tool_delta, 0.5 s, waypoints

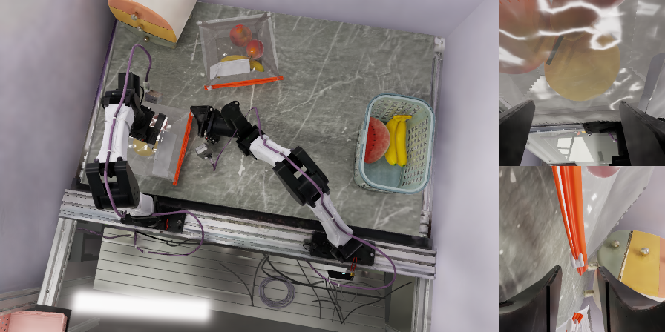R -169 1323 441, -90 36 23, -35 -93 8, 36. L -335 1278 338, -1 100 -2, 95 0 -32, 83. Camera 1371, 0 98 20, 100 0 0

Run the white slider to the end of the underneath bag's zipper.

R515492495500501502499 L511501514498508496501
